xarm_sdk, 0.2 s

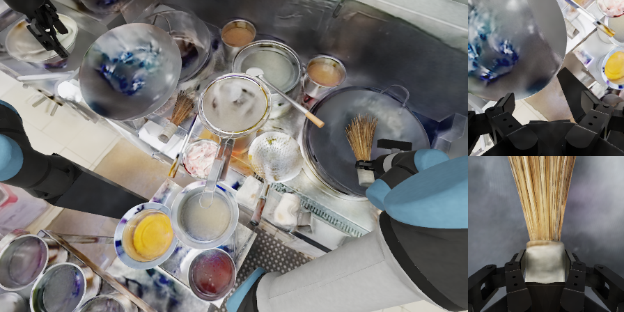R 623 -496 148, 27 12 -96, 38 -92 -1, 48. L 337 443 499, 1 0 -100, -66 -75 -1, 85. Camera 140 -200 929, 32 19 -93, 51 -86 0
right.set_servo_cartesian([623.2, -495.5, 147.6, -179.4, -17.1, 22.3])
right.set_gripper_position(479)
left.set_servo_cartesian([336.8, 443.3, 498.6, -179.7, -0.4, -41.2])
left.set_gripper_position(850)

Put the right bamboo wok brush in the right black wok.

right.set_servo_cartesian([624.1, -495.0, 143.3, -179.3, -17.1, 22.2])
right.set_gripper_position(79)
left.set_servo_cartesian([336.8, 443.3, 498.5, -179.7, -0.4, -41.2])
